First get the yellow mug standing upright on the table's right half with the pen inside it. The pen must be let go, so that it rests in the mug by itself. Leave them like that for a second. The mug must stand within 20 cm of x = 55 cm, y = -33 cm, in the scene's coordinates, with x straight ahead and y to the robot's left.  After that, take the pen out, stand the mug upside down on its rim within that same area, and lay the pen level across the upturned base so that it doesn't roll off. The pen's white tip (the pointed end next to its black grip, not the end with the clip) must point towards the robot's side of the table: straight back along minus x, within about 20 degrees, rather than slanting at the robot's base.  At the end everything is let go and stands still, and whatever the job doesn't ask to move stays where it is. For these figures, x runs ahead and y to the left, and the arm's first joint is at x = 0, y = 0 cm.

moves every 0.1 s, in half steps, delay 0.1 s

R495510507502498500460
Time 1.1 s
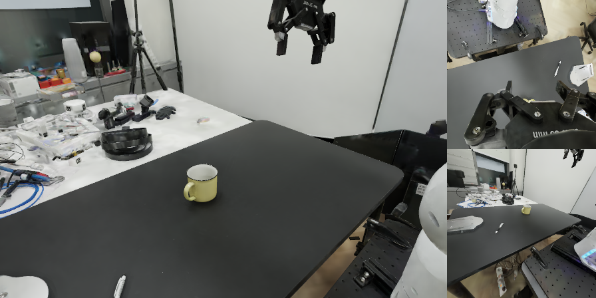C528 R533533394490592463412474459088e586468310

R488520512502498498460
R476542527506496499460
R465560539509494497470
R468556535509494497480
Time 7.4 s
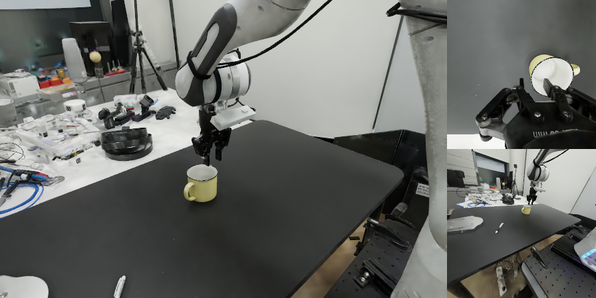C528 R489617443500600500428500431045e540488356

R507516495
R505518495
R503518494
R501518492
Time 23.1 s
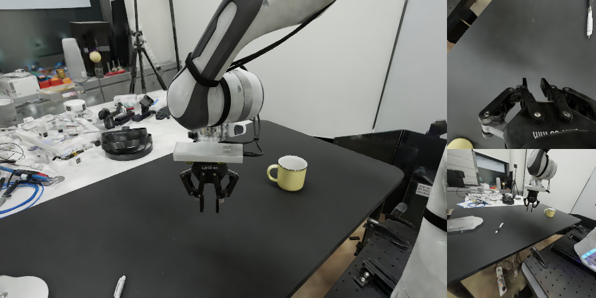C528 R487617385499598480400500506034e550474334

R421536459492500501500
R418536457489498502500
R411538449489498502500
R422534457489498502500
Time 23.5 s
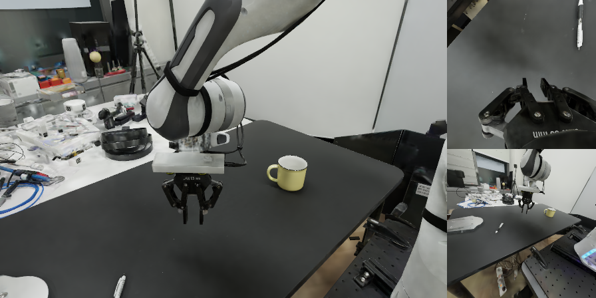C528 R478620378500597477400500504034e545476334

R420536455490500500500
R418536453490500500500
R411538447490498500500
R422536455490498500500
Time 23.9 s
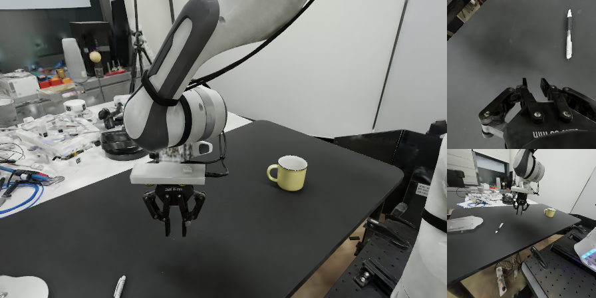C528 R469622371500597475400500502034e540479335

R420538453490498500500
R417538450490500500500
R411540447488500500500
R420536453490500500500
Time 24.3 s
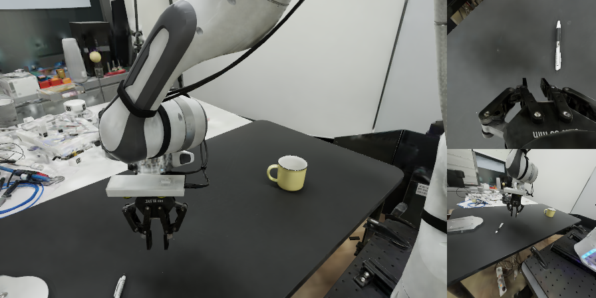C528 R459625364501596473400501499034e534482335

R426536458489500502500
R435534463489500502500
R441532466490502500500
R448530470490502500500
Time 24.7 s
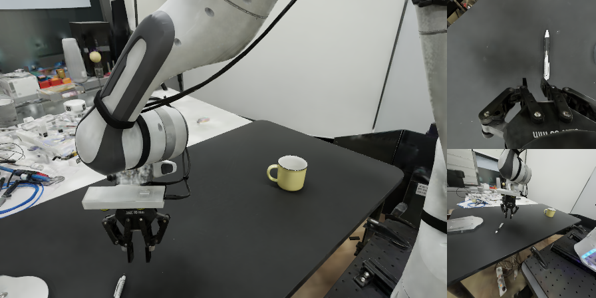C528 R451628358501596471400500497034e529485335

R452526472490502500500
R459524475492502501500
R463524478492502501500
R465522478492502501500
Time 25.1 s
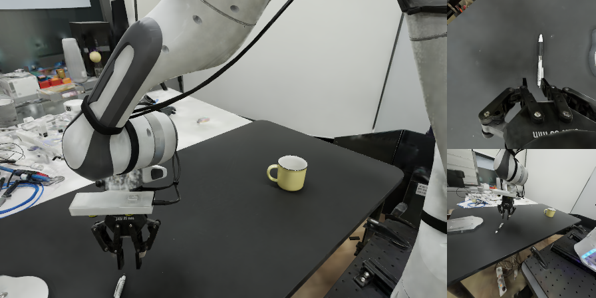C528 R447629355502595470400501496034e526487335

R465522478492502501500
R465522478492502501500
R467522481492504501500
R472522483492504501500
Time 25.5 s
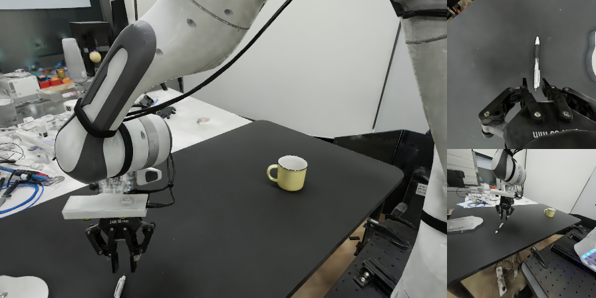C528 R445630353502595469400501495034e525489335

R478520486494504501500
R480518489494504501500
R481518489494504501500
R481518489494504501500
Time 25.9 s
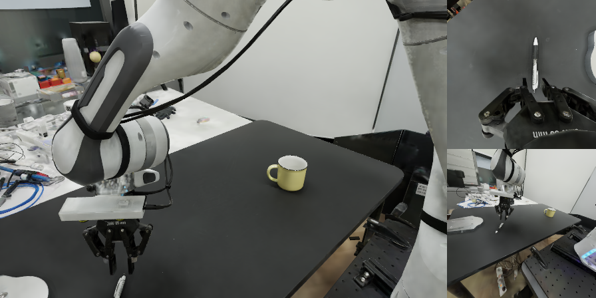C528 R443630353502595469400501496034e524489335

R485516490494502501500
R489512494
R494506497
hold
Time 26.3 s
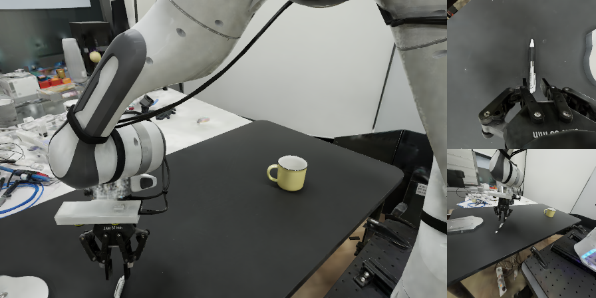C528 R441632351502594466400501498034e522491336

hold
R502496502
R504496503
R504496501
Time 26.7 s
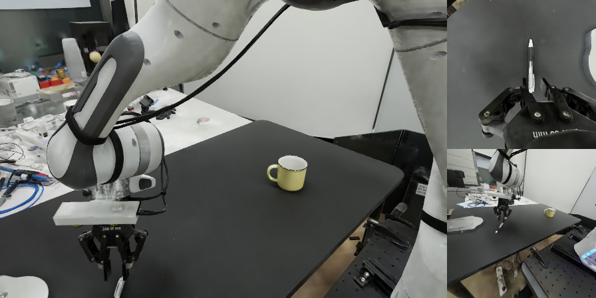C528 R441633351501594466400501498034e522492336

R504496501
R502498498
R502498498
R502498498
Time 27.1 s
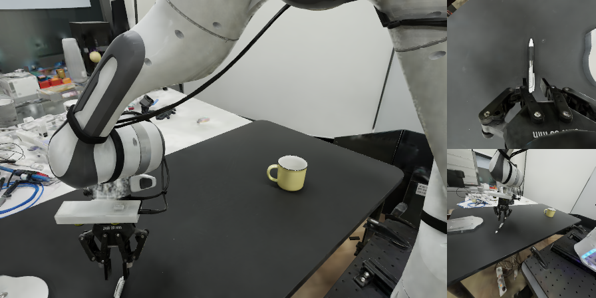C528 R441633352501594466400500497034e522492336

R502498498
R504498499
R504498501
R504498501
R504498501
R504498499
R502498498
R502498498
R502500500
R502504500
R502510502
R501516504
R499518506
R497522506
R495526507
R493528507
